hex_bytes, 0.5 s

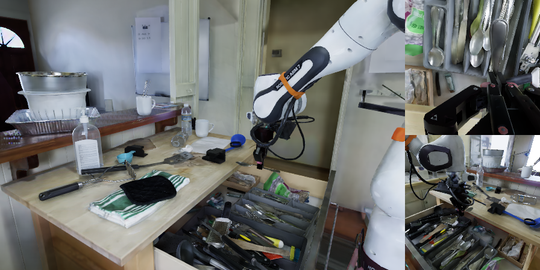R 227 370 872, 2 99 10, -49 10 -87, 7. Camera 430, 0 28 96, 100 -1 0

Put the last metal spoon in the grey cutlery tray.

A247D6E0C8088218CAFF6
